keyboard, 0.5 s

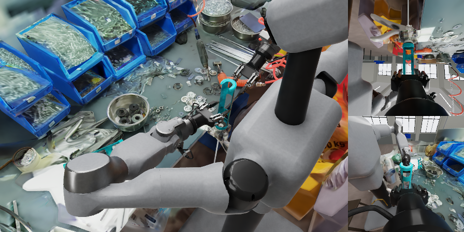R 215 813 765, -61 58 -55, -67 0 74, 38. L 186 848 734, 75 18 63, -65 2 76, 52. Camera 1016, 0 78 63, 100 0 0

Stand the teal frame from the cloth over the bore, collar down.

R> s1 L> f1 k1 z16
